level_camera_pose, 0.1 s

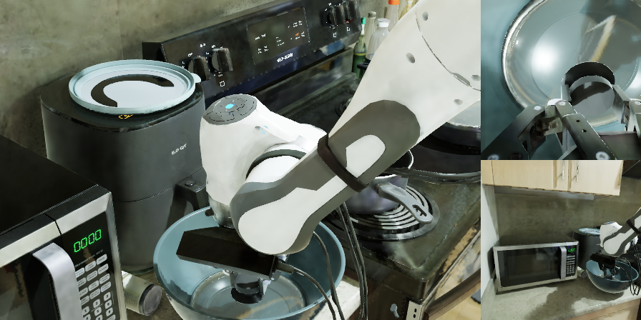R 13 631 733, 8 98 19, -94 1 34, 44. Camera 648, 0 48 88, 100 0 0
R503658433508598519406501534044

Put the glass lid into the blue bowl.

R503658434508597521406501534012
